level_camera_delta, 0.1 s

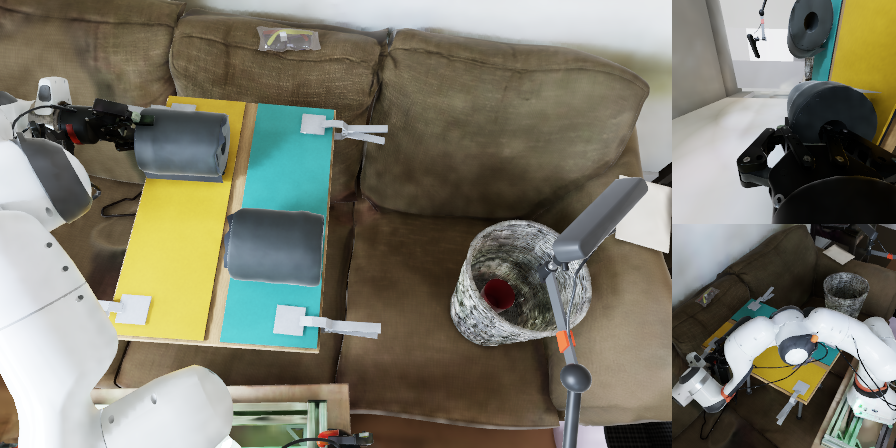R -316 781 572, 100 -1 -3, 1 100 0, 46. Camera 1413, 6 90 43, 100 -6 0

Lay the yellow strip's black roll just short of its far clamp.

R500504502500499501528
